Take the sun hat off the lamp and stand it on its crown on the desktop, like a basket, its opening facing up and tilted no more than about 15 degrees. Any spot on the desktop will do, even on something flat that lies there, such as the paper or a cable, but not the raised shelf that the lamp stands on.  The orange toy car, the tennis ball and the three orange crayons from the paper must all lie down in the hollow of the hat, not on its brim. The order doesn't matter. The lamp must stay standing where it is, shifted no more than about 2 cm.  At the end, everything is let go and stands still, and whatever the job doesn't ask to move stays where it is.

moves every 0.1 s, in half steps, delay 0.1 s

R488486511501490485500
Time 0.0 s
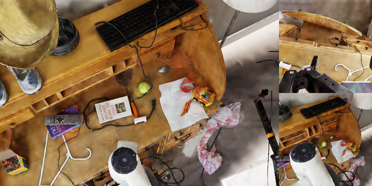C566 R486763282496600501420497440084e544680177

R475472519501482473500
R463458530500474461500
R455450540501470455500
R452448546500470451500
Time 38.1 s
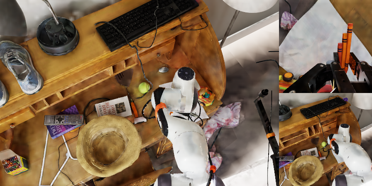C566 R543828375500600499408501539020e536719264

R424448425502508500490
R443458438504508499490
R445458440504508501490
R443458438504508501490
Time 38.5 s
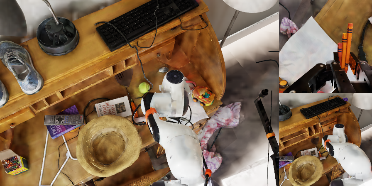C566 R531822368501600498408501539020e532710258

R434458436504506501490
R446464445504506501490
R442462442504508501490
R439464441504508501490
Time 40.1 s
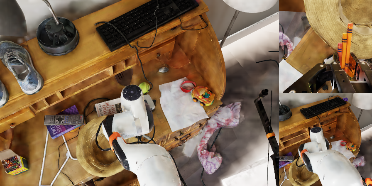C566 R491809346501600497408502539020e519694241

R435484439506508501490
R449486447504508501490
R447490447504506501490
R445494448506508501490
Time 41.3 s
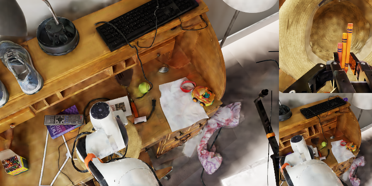C566 R465810330500600498408501539020e512691235

R492506479506508501490
R492506481506506501490
R492506481506506501490
R492506481504506501490
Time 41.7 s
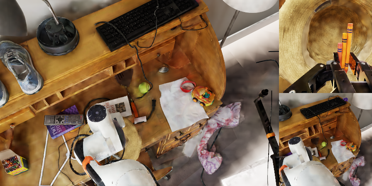C566 R462811329500600498408501539020e512691235

R497504484504506499490
R502504487504506499490
R506502491504506501490
R509502492504508501490
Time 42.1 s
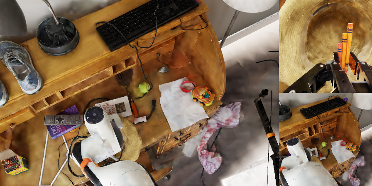C566 R461811328501600498408501539020e511691235

R509502492504508501490
R509500492504506501490
R509496492
R509492494
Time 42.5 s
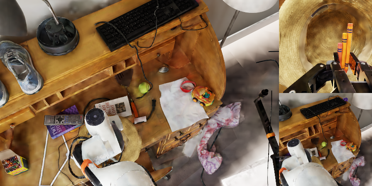C566 R461812327500600499409500541020e511690234

R507492496
R506494499
hold
hold
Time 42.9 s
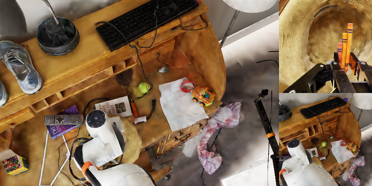C566 R462811326500600500409500542020e512689233

R499504504
R499504504
R499504504
R499504504
R497504505
R496504503
R496504503
R496534503
R496564503
R496590503
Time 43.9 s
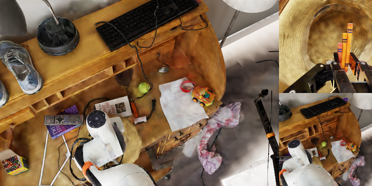C566 R462813327500600500409499542020e512690234

R498576500
R496578501
R496578501
R496580499
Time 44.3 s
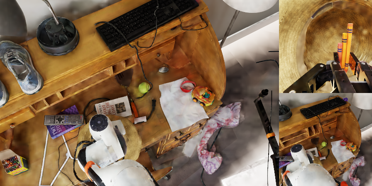C566 R462826327499600500409500541020e510695240

R496566499
R496560499
R496550501
R496544503
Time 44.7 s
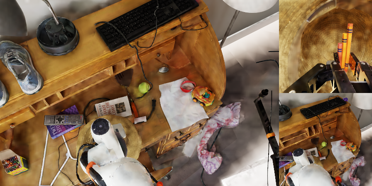C566 R462837326499600500409500541020e508699244

R496538503
R497532505
R495526505
R495522505
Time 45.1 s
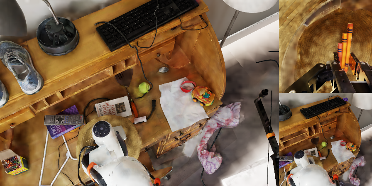C566 R462842326499600500409500541020e507701246

R495520507
R495520507
R493520507
R493514507
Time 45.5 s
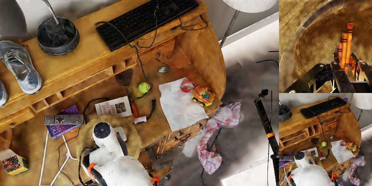C566 R462845326499600500409500541020e506703248

R494508509
R496504509
R496502509
R495502507
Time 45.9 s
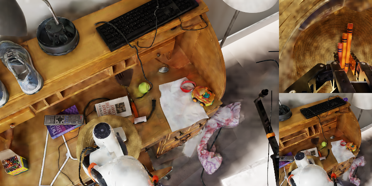C566 R462846326499600500409499541020e506704248

R495502507
R495502505
R496502503
hold
hold
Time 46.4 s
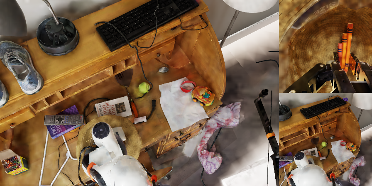C566 R461846327500600500409500542020e505704249

hold
hold
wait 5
R502498498500500498520
R502498498500500498520
